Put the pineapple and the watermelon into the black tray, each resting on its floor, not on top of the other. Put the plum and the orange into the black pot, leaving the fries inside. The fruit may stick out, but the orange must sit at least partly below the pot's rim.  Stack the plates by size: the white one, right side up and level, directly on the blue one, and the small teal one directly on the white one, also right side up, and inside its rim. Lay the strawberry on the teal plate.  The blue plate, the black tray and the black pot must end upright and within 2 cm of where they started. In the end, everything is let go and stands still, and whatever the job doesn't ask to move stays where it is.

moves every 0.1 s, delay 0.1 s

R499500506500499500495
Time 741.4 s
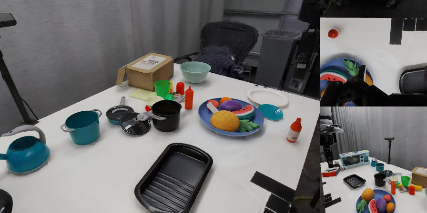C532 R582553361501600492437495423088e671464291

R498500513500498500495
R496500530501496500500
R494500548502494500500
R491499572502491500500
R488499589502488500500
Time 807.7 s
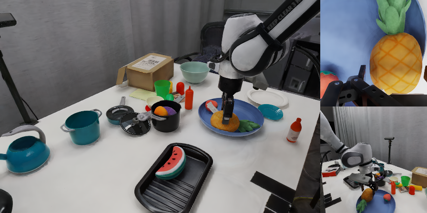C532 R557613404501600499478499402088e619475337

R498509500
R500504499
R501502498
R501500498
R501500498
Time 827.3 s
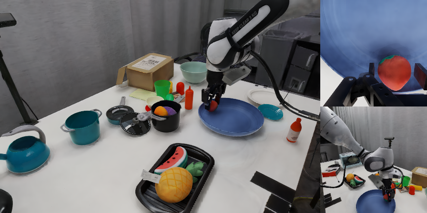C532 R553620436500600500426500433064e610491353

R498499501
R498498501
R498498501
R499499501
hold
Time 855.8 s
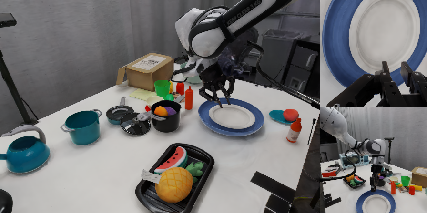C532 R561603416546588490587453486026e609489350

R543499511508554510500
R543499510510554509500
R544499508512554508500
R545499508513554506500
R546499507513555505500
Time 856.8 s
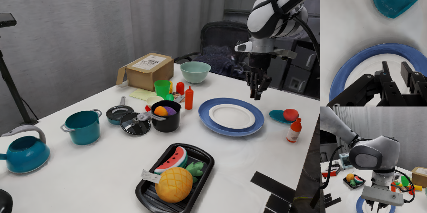C532 R593604427502598480507480402026e631475347

R545497507513554497500
R541497506512549497500
R537497506511545496500
R529498505509537496500
R524498504508530496500
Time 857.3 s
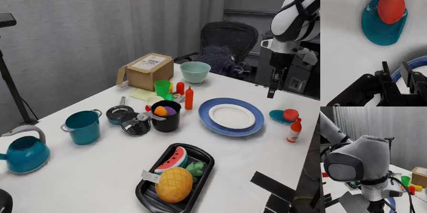C532 R609604430497600493448492415026e637470341

R517498504506521496500
R512499503505514496500
R507504505504509497500
R504509507504505497500
R504510504504503497500
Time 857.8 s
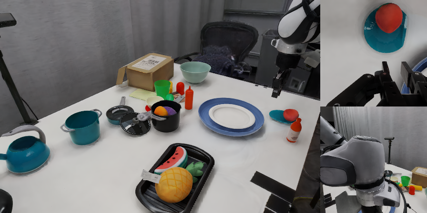C532 R614604431498600497430496428026e638469340

R504511502503502497500
R504510502503502497500
R503508504503502498500
R503506505503502498500
R503504506503502498500
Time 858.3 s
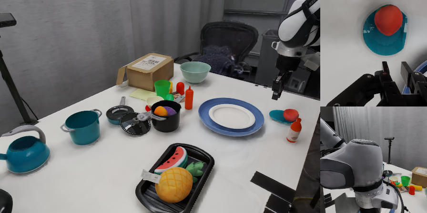C532 R614606430498600497430497429026e638469340

R503504506503502498500
R502504506503502498500
R503504505502501498500
R502503503
R501502502
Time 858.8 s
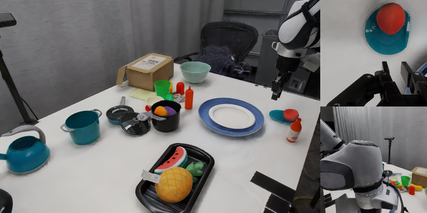C532 R615607431499600499429499430026e638469340

hold
hold
hold
hold
R499503503500500500540
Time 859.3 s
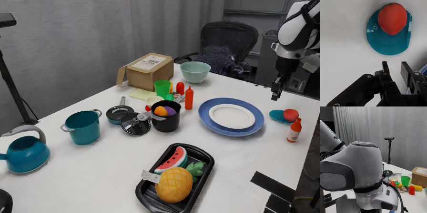C532 R615607431500600500429500430026e637470341

R498508506500499500540
R498520507500499500540
R497531507500499500540
R496537506500499500539
R495539505499499501530
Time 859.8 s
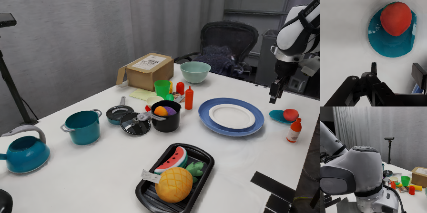C532 R615611432501600501429501430062e636471343

R494536505499500502521
R494531506499500502511
R495525506
R495520506499499503500
R496514504499499503500
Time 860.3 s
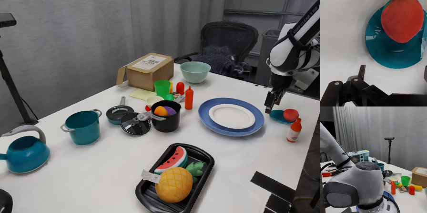C532 R615624432503600500428503430088e631477350

R496510503499499503500
R497506501500499503500
R497503500500499504500
R497503499499499504500
R499505497499499504500
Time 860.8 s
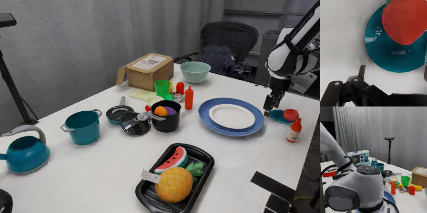C532 R615626432503600501429503430088e630478352

R500506496499499503500
R502506495499499503500
R502505493499499503500
R503504492499499503500
R504502491499499503500
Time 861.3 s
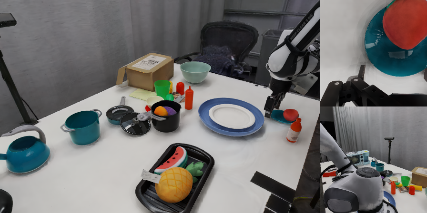C532 R616628431503600500428502430088e630479352

R504501491500499503500
R503500491500499504500
R503499491500499504500
R502498492499499504500
R501498492499499503500
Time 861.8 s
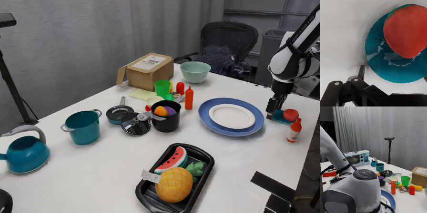C532 R618628430503600501428503430088e630479352

R501498493499499503500
R500498493499498503500
R500498493499498503500
R500498493499499503500
R500497495
